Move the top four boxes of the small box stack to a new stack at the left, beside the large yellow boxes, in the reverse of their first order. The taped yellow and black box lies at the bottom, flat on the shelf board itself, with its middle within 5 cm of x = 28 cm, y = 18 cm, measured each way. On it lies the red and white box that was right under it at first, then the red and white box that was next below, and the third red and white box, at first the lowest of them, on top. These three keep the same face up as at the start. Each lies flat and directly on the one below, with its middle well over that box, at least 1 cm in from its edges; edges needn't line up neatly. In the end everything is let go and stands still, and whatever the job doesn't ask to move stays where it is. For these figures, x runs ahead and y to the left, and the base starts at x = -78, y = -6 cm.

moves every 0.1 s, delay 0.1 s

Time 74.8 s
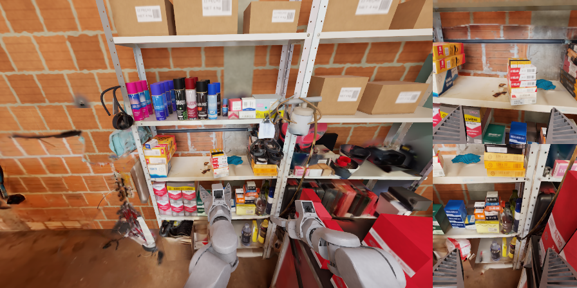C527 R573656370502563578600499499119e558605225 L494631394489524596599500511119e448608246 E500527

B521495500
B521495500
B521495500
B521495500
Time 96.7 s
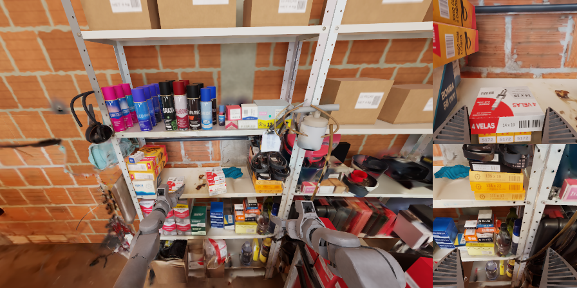C527 R579657369504563577600499496119e560606224 L441662430502524597600500498107e441603271 E500527

L498500500500500500514
L498500501500500500511
hold
hold
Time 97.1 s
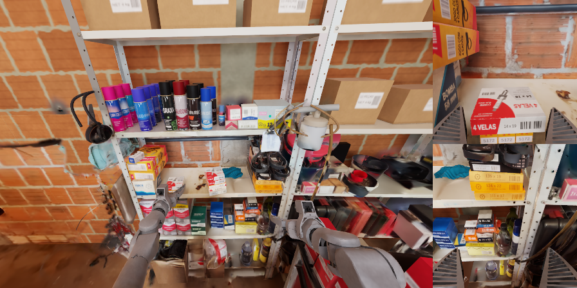C527 R579657369504563577600499496119e560606224 L440661431502524597600500498118e442604269 E500527

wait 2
L500485495
L500470490
L501466485
L502469483
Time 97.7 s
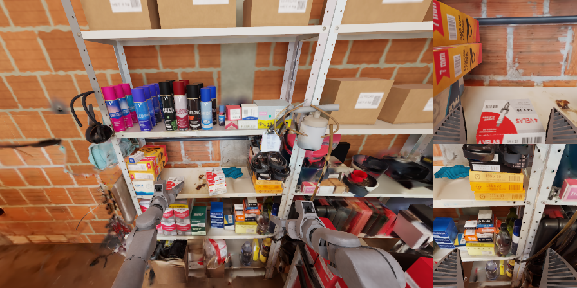C527 R579657369504563577600499496119e560606224 L439651428502523597600500498118e443606264 E500527

L504483489
L504498495
L504503498
L503502499
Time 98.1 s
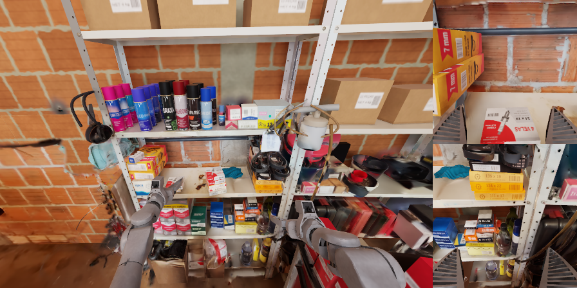C527 R579657369504563577600499496119e560606224 L439646426502524597600500498118e444607259 E500527

L503502499
L503501499
L502501500
hold
hold
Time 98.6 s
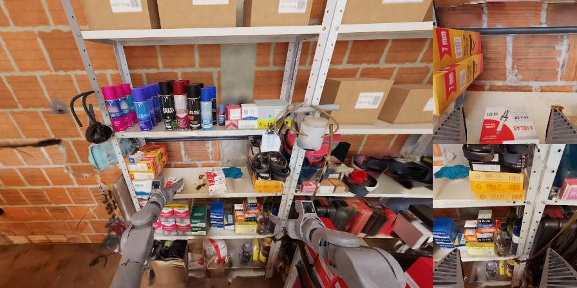C527 R579657369504563577600499496119e560606224 L440646426502524597600500498118e444607259 E500527

L504499501e501500501
L512494506501499500500e502500504
L522486511502497500500e503499508
L533479515503497499500e503498511
L540477515504497498500e504497514
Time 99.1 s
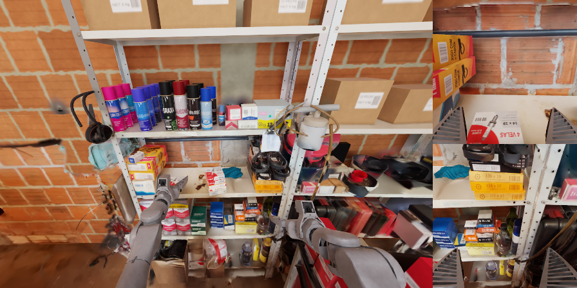C527 R579657369504563577600499496119e560606224 L450643429500522598600500500118e446607261 E500527

L547477512503496498500e505496516
L552480507502496498500e506496516
L554484501501496498500e507496516
L553488494500496498500e507495516
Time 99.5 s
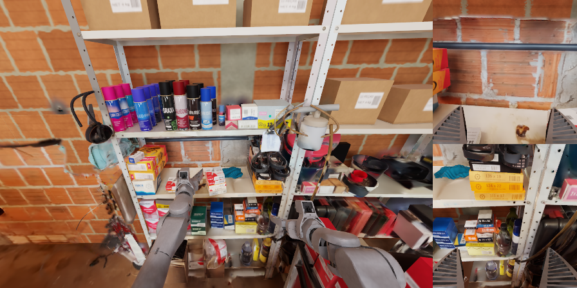C527 R579657369504563577600499496119e560606224 L473634432496519598600497505118e449605267 E500527

L551495487499496499500e508495515
L546499482498496501500e508496513
L540503478498496501500e508496512
L533506477497496501500e507496510
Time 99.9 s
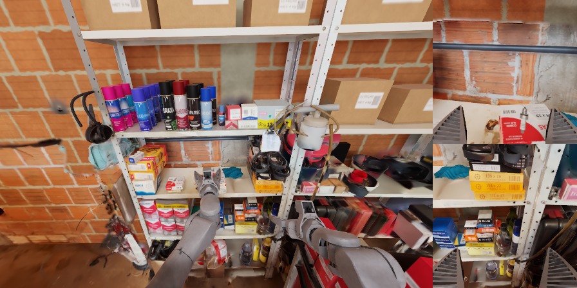C527 R579657369504563577600499496119e560606224 L495634424491522597599497510118e452604272 E500527

L524507479497497502500e505497508
L516506484498498502500e503498506
L507504490e502499503
L500502497e500499502
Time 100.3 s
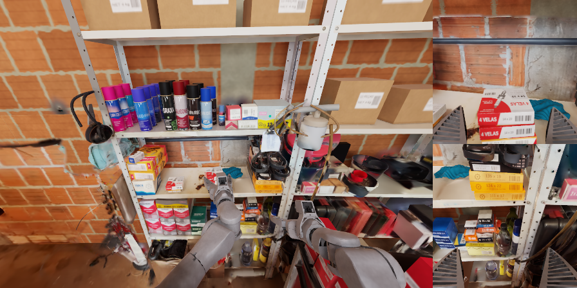C527 R579657369504563577600499496119e560606224 L503637416488524596599500513118e454603274 E500527

L498501500
L498500501
L498500501
L498500501
L498501501
hold
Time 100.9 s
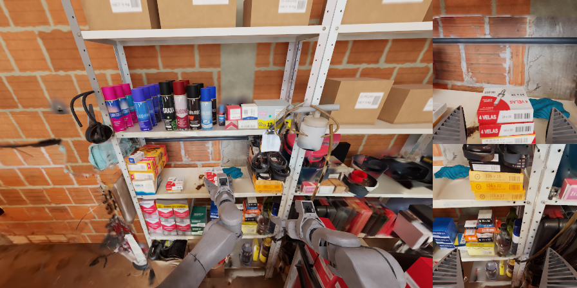C527 R579657369504563577600499496119e560606224 L503637416488524596599500513118e454603275 E500527

hold
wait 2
L497510511500498500500
L495518519
L496515522500498500500
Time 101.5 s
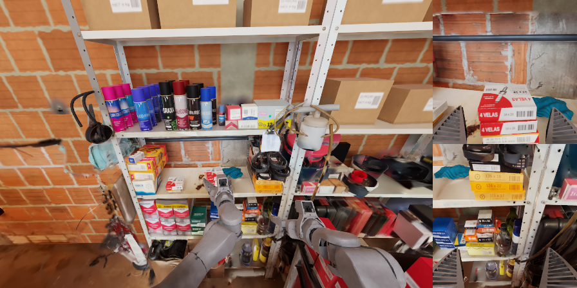C527 R579657369504563577600499496119e560606224 L502641420486525596599500515119e455601278 E500527

L497509516
L499502515
L499499515
L499498512
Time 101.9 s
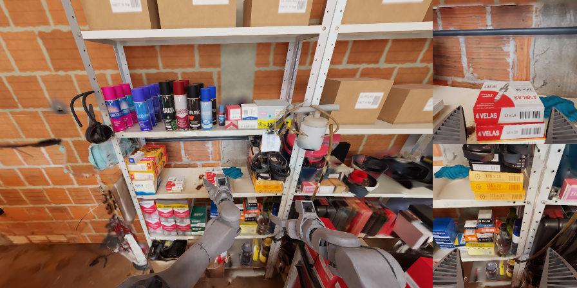C527 R579657369504563577600499496119e560606224 L501644426485525596599501516119e458598284 E500527

L500498507
L500499505
L500499503500500499490
L500499502500500499490
